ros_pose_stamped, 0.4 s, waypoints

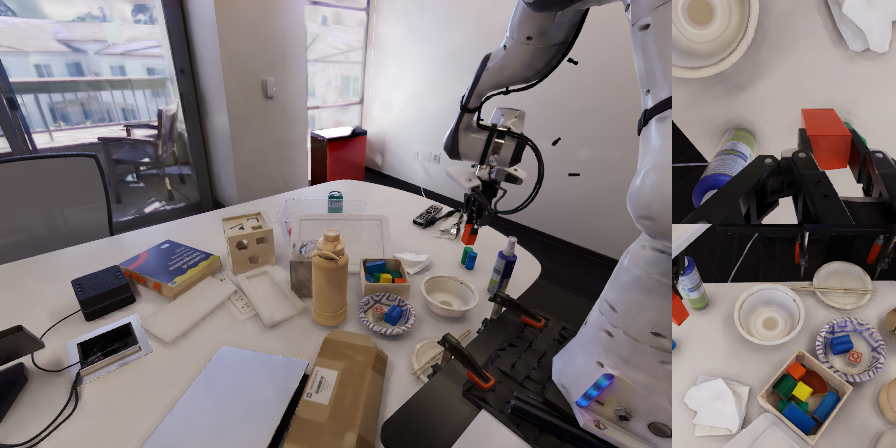R 407 -351 179, 6 4 -100, 84 -54 3, 30. Camera 38 530 647, 65 -59 -48, -66 -75 2
pose: {position: {x: 0.4068, y: -0.3509, z: 0.1791}, orientation: {x: -0.878, y: -0.478, z: -0.033, w: 0.003}}
gripper: {position: 0.0295}

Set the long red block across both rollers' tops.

pose: {position: {x: 0.4210, y: -0.4054, z: 0.1543}, orientation: {x: -0.869, y: -0.493, z: -0.030, w: 0.016}}
gripper: {position: 0.0000}
